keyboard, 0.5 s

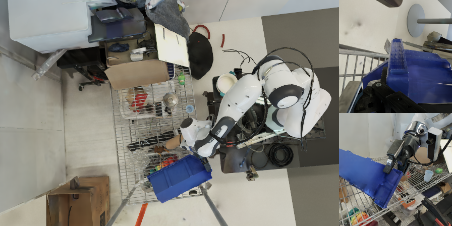R 205 1371 -166, 36 65 -66, 27 -76 -60, 79. Camera 1524, 0 100 9, 100 0 0

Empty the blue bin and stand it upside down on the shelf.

> d5 f1 s13 k3 e1 l2 x40
